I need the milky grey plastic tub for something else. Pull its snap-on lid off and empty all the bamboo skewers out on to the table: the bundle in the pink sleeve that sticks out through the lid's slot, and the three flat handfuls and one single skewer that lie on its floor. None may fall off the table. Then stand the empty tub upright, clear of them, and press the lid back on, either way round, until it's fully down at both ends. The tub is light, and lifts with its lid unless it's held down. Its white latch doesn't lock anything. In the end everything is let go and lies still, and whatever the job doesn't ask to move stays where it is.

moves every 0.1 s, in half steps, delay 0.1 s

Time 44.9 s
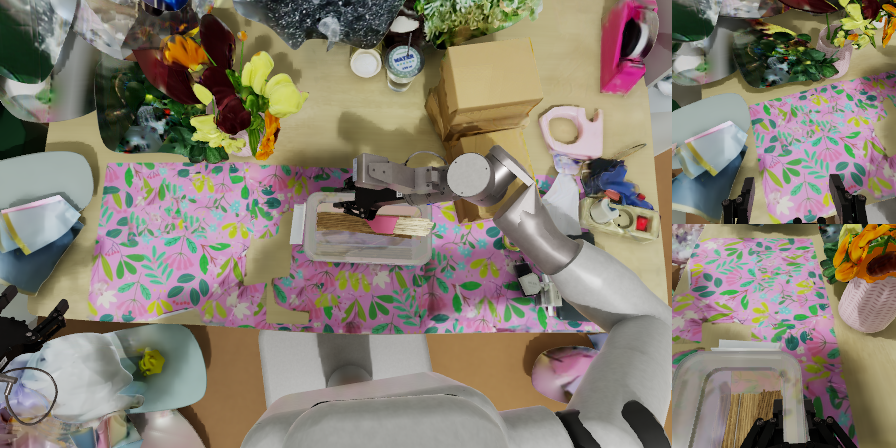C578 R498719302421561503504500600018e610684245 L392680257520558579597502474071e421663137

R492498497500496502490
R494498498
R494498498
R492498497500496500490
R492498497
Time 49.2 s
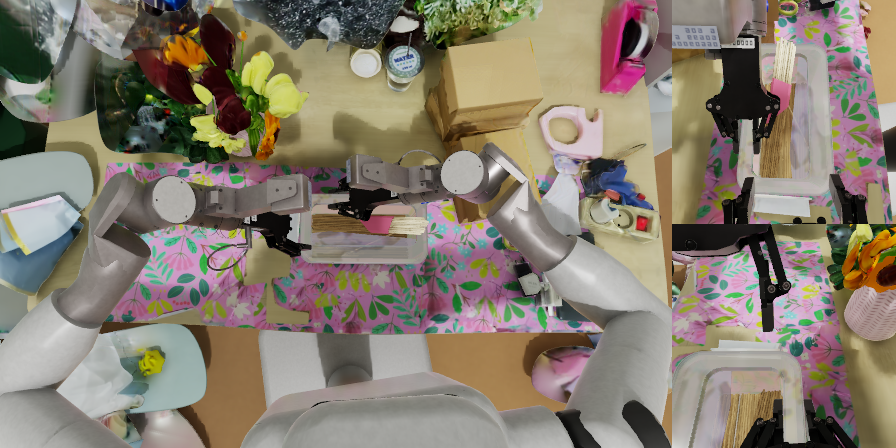C578 R496719301420560501501500600018e608685246 L487701287564577503504500400071e394669224

L470530502500506522500e490464519
L472524504501504518500e493468515
L474520504501502516500e493472511
L476514502499502514500e495478510
L482510503499502510500e497484508
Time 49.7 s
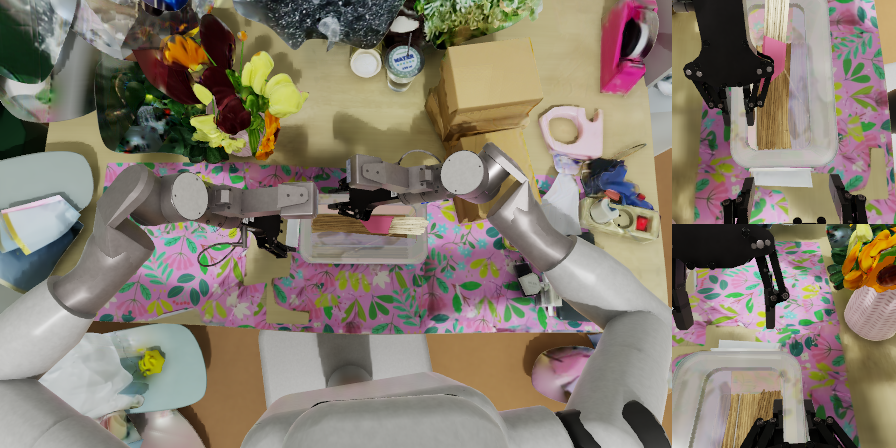C578 R496719301420560501501500600018e608685246 L481708287551586500500501400071e392661228

L490506503e498490504
L494504502e498496500
hold
hold
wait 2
L498512504500498500460
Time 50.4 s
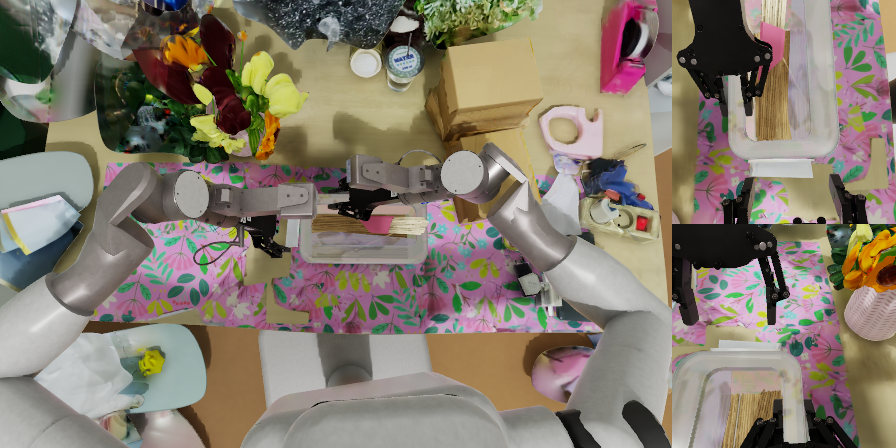C578 R496719301420560501501500600018e608685246 L479709287547588500499500400071e391659229

L500524504500498500460
L500530502500500502472
L500520500500502500491e496480506
L502520500e494476506
L496526504
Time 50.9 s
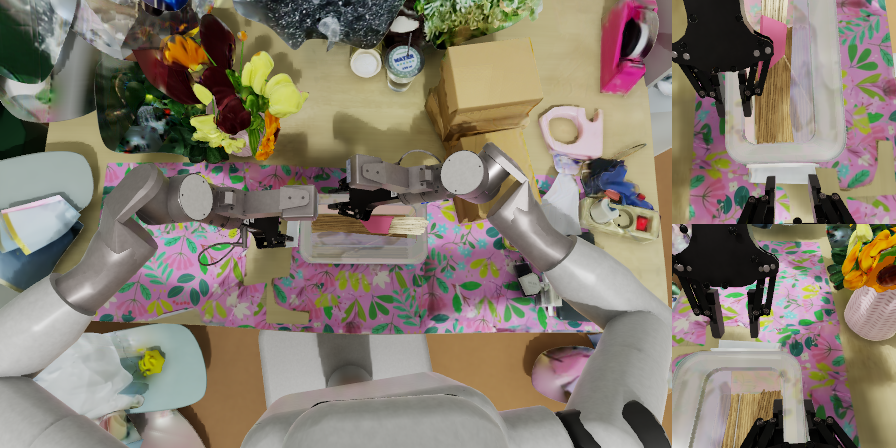C578 R496719301420560501501500600018e608685246 L479713288548588500499500400030e391659229

L500530500
L502522498
R500488500 L506510498
R500478500 L508502499e501486510
R500476500 L508500499e499482510
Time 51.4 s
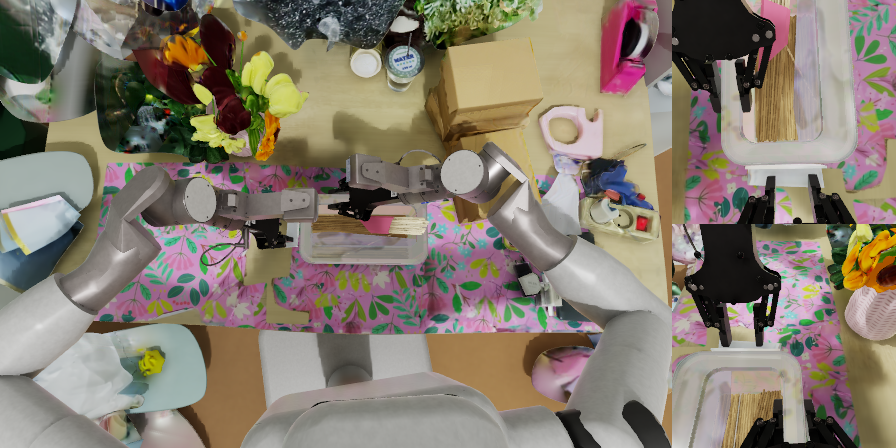C578 R496718301420561500501501600018e608684246 L479719289548588500499501400030e391658229

R500476502
R502478502
R504480502
R504486502
R504492502 L498494500
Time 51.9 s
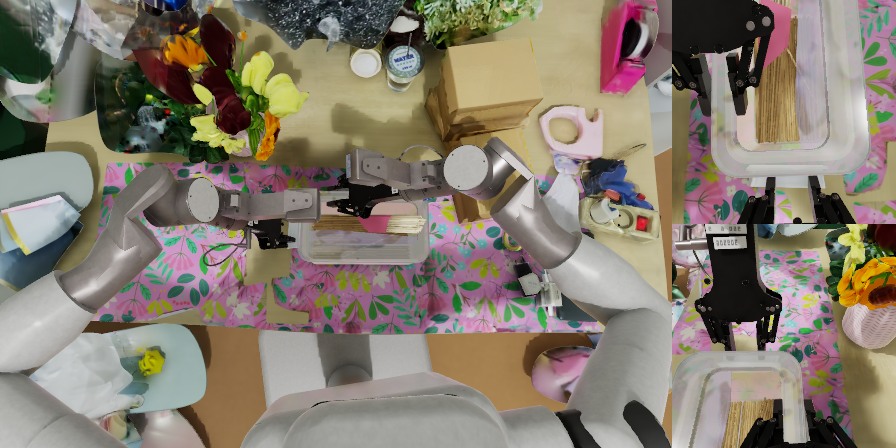C578 R495712301420560500500500600018e609684248 L480719288547588500499501400030e391656230

R504496500 L498488500e496480504
R504496500 L496486500e496478506
R504496500 L494488502
R504498502 L498490502
R504498502 L498490500
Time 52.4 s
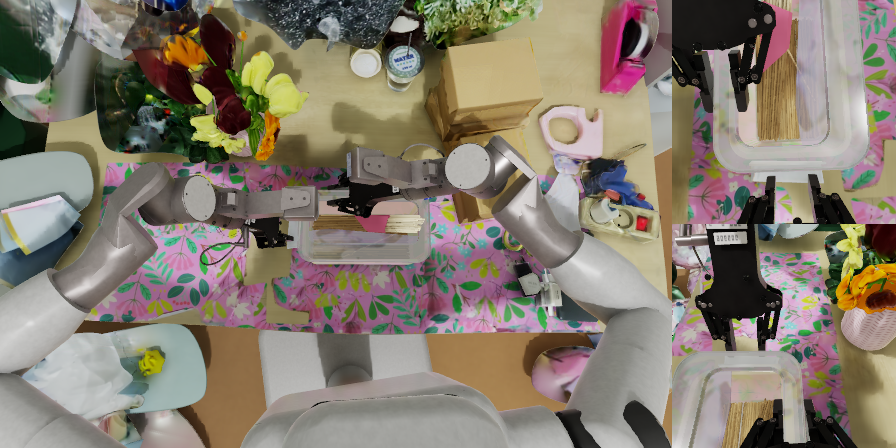C578 R495711301420560500500500600018e609683248 L479716289547588500499501400030e390653230

R504500502 L498492500
R504500502 L498492500
L500492500
L500492500e498482504
L498492500e498480504
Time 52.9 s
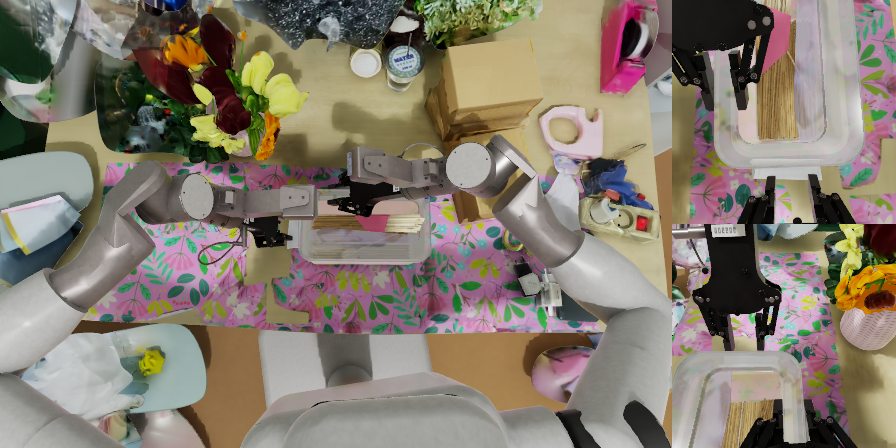C578 R496711301420560500501500600018e609683248 L479714288548588500499500400030e390652230

L496492502
L498492500
L498494498
L498494500
L498492500
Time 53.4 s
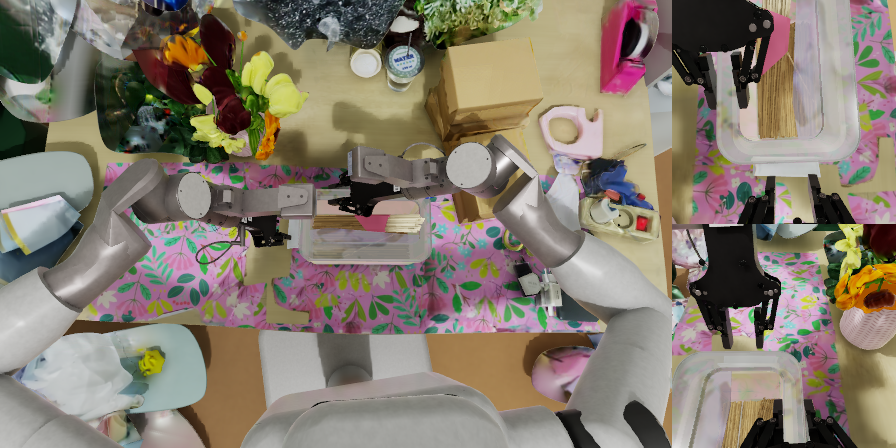C578 R496711301420560501501500600018e609683248 L478713288547588500499501400030e389650230

L498492500
L498492500
L500494500e498484504
L500496500e500484504
hold
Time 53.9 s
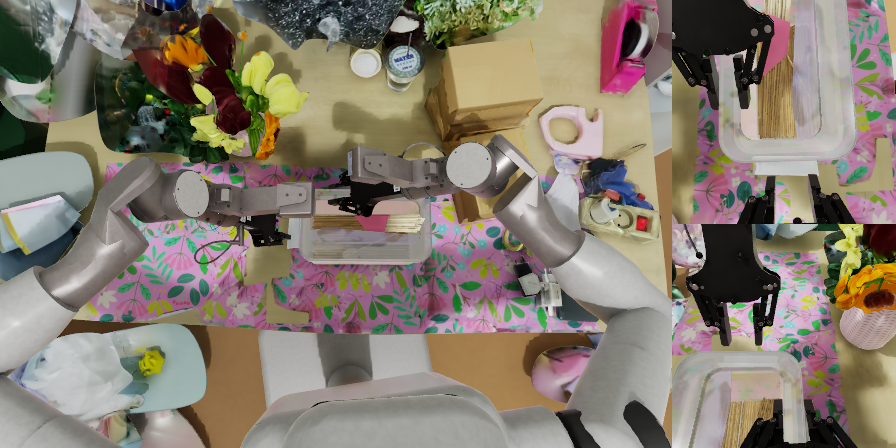C578 R496711301420560501501500600018e609683248 L478711288548588500499500400030e389648230

hold
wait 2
R502498498500498498490e504494504
R512492495502494496490e517476511
R525484492506490494490e533452519
R542480495509488491490e548428522
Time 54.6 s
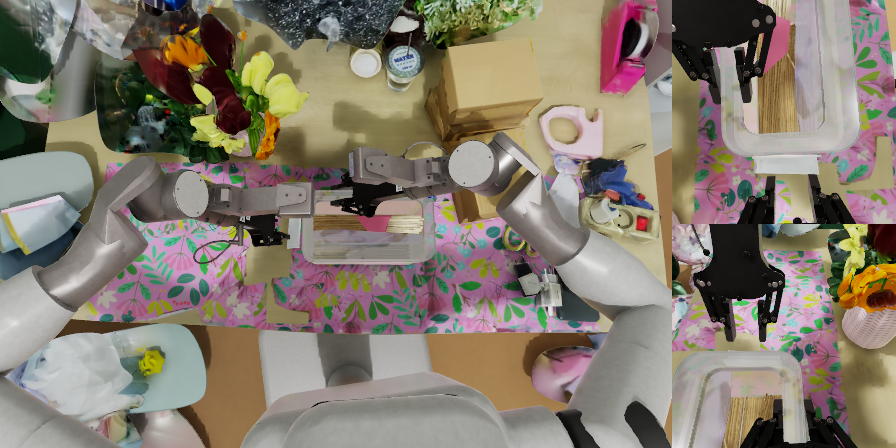C578 R498709300421561499498499600018e612679249 L478711288547588500499501400030e389647230

R562478497509488487490e557408516
R582472500507492485490e564394505
R596468503505498486490e565388485
R604462506503506490490e563388463
R606454508500514496490e559398440
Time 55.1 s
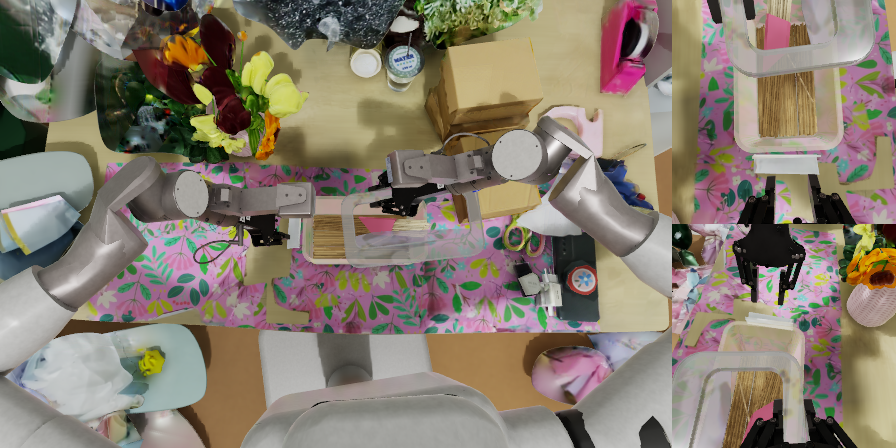C578 R513704298427568495490496599018e625658251 L478711288547588500499501400030e389647230

R600448508498518502490e550414426
R588444507497522508490e539434417
R574444504499524512490e531454414
R558450503499522514490e520470421
R540462501499518514490e513484441
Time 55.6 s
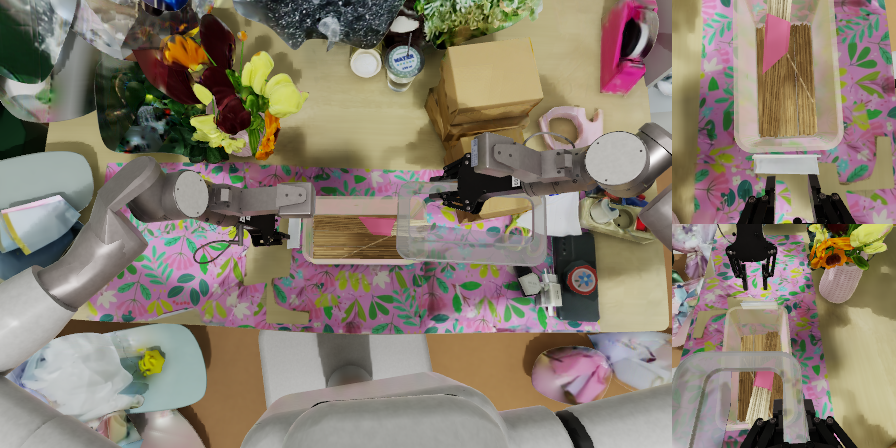C578 R538689299424564506508499600018e637638231 L478711288547588500499501400030e389647230

R522478502499512508490e507494464
R508490503e501500486
R500496502
hold
hold
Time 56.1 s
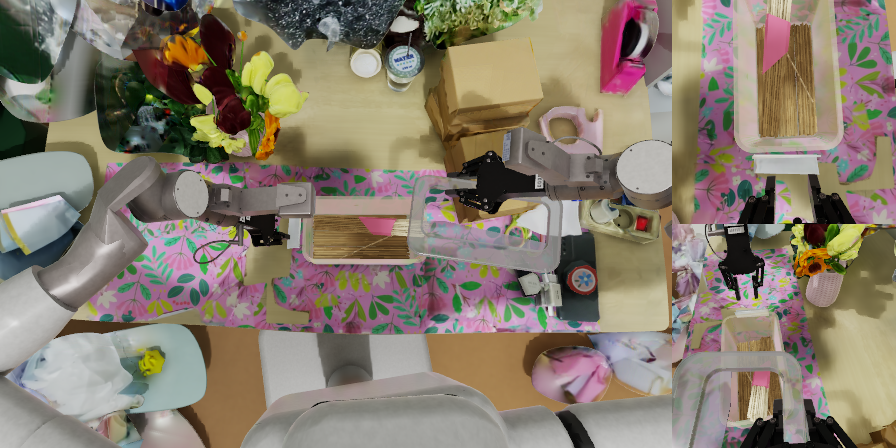C578 R542685299421561511514500599018e638636224 L478711288547588500499501400030e389647230

hold
L519500510498500494500e509510511
L566500531498502478500e528542530
L616500553497504460500e553578546
L640498559494500447500e569602545
L628498552490494447500e572602530
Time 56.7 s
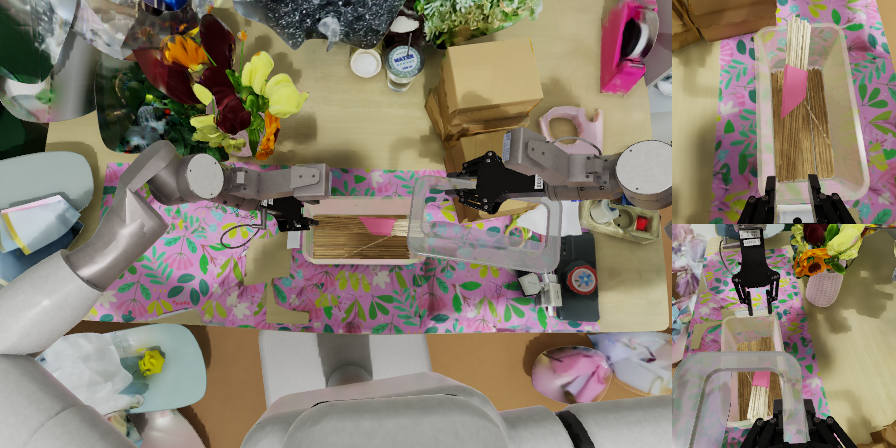C578 R542685299421561511515500599018e638636224 L494710296564577498497500400030e395656236

L584500535491494463500e553572514
L533502515495496486500e524532504
L506500504
hold
hold
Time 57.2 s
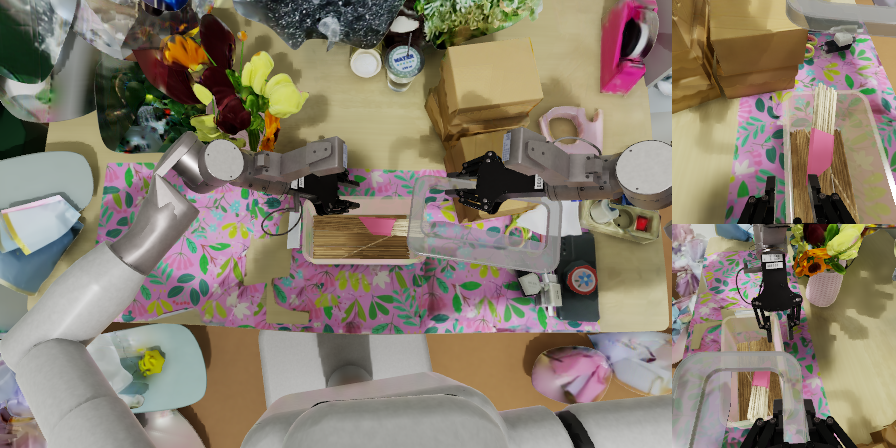C578 R542685299421561511515500599018e638636224 L509710302579562497500496400030e404669240

hold
L512506501498500500493
L522512500500500500493
L528514498500500500495
L516512497
L516512499
L520516502
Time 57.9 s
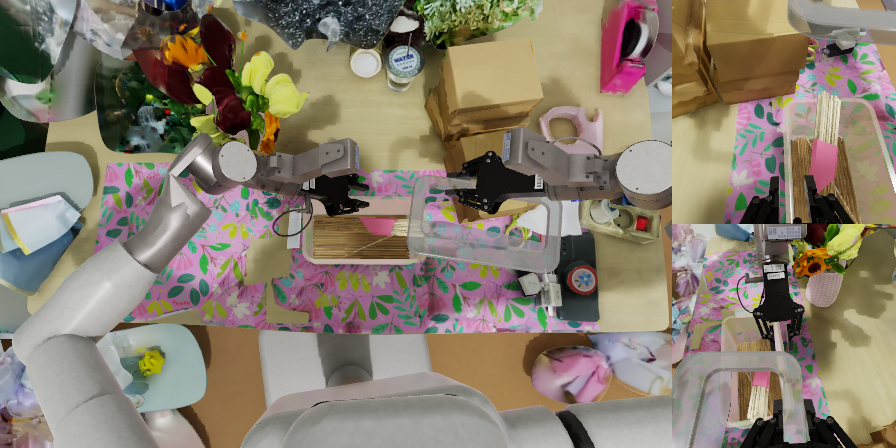C578 R542685299421561511515500599018e638636224 L513712302579561498500496400023e407671241

L526518498
L524518498
L524518498
L518516497
L514520497
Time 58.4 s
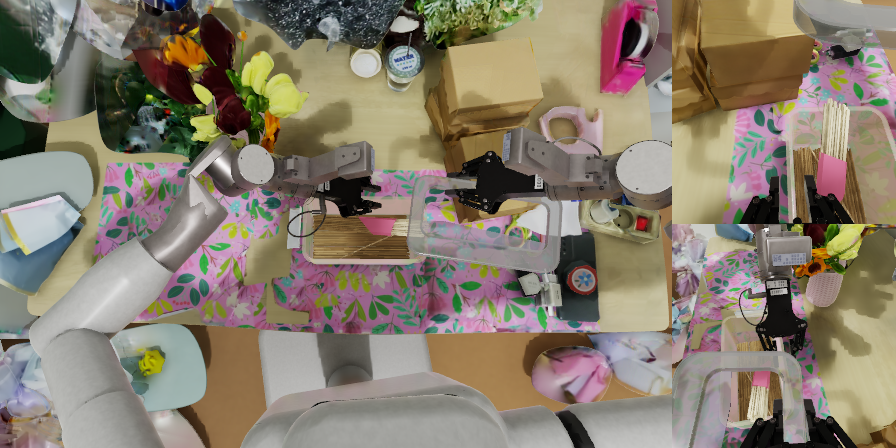C578 R542685299421561511515500599018e638636224 L519715302579561498500496400023e411673243

L512526499
L512528499
L508520499
L504508498500498500477
L500502500500498500477
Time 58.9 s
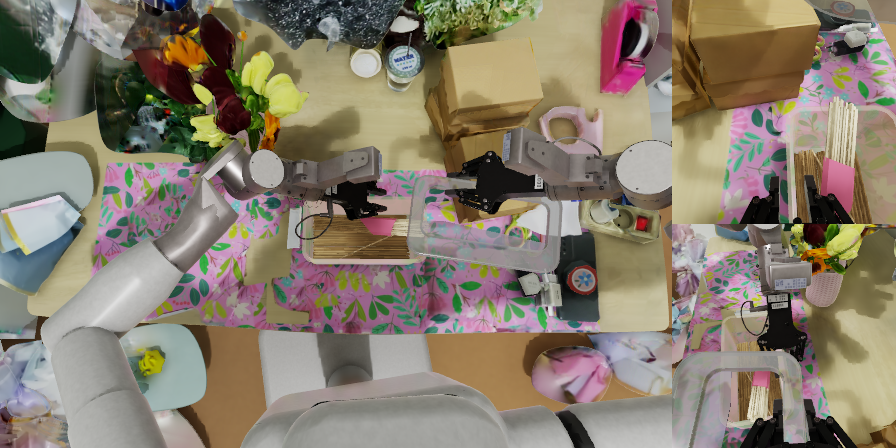C578 R542685299421561511515500599018e638636224 L522720302579561498500496400017e413675243

L500502498500500500489
hold
hold
hold
L498488500504500500497
L498476500510500501497
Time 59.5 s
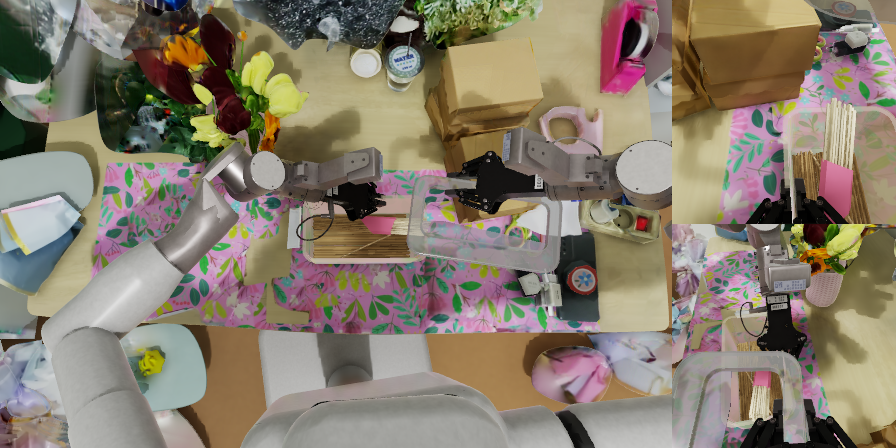C578 R542685299421561511515500599018e638636224 L522720302579561498500497400004e413675243

L500474500512500499497
L502468500518502497497
L502466498526502500497
L504468496524500500497
L504468494528502498497
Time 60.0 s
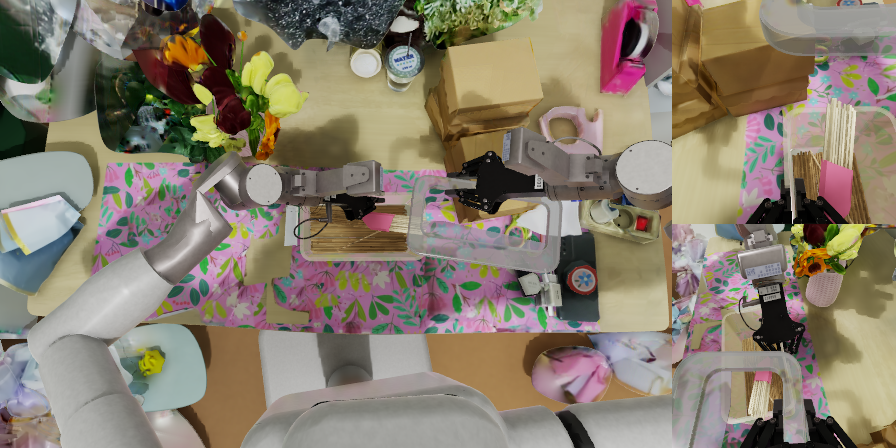C578 R542685299421561511515500599018e638636224 L521715302578562508501513401004e409674240

L502468496534502499497
L503470492536502499497
L505474490536502499497
L505478490534502499497
L505480490534502499497
